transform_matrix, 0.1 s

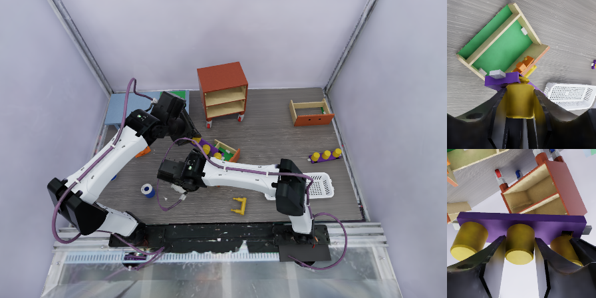R 246 48 210, 73 -2 -69, 41 81 41, 29. L 290 82 250, 55 -27 -79, 28 -83 48, 29. Camera -164 -24 929, 51 0 -86, -1 -100 -1
right matrix: -0.550 0.411 0.726 0.246 0.583 0.812 -0.018 0.048 -0.598 0.413 -0.687 0.210; gripper: 0.029
left matrix: 0.789 0.275 0.550 0.290 0.481 -0.833 -0.273 0.082 0.383 0.480 -0.789 0.250; gripper: 0.029

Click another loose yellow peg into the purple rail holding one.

right matrix: -0.549 0.411 0.728 0.246 0.586 0.810 -0.016 0.048 -0.596 0.418 -0.686 0.211; gripper: 0.000
left matrix: 0.799 0.287 0.529 0.291 0.480 -0.834 -0.272 0.081 0.363 0.471 -0.804 0.247; gripper: 0.000
